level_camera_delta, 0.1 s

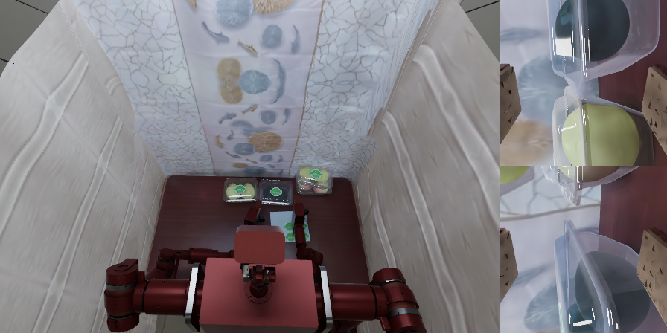R 196 1302 633, 1 22 98, 0 98 -22, 55. L 14 1306 611, 35 21 91, -7 98 -19, 54. Camera 1373, -2 84 54, 100 2 0

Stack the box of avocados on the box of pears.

R502500515500500500499 L503500506500499501499
